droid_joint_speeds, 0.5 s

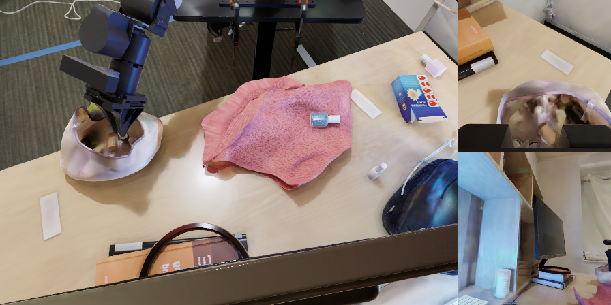R joints -32 155 150 -34 -3 -4, 570 -356 96, 68 -38 -63, -47 -88 2, 12. Camera 892 -129 622, -46 0 -89, 0 100 0

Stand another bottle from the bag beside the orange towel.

[0.00, -0.25, -0.09, 0.09, -0.01, 0.00, 0.91]
